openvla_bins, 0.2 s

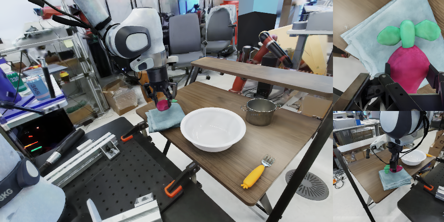R -14 -29 682, 16 83 54, 94 4 -35, 53. Camera 420, -15 -83 -53

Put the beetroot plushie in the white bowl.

127 128 128 128 128 128 40
